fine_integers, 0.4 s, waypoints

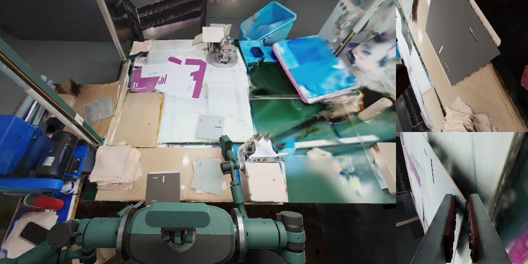R 556 -218 40, 81 20 -55, -54 -12 -84, 7. L 110 272 84, 59 -49 -64, -47 43 -77, 86. Camera 18 -36 1186, 46 -2 -89, 1 -100 2
55568,-21787,4041,-17636,14004,-7397,735,10985,27179,8437,-10539,23213,-10797,8600

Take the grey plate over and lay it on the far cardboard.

55006,-20223,5589,-17320,14388,-8283,0,10985,27179,8437,-10547,23211,-10800,8600
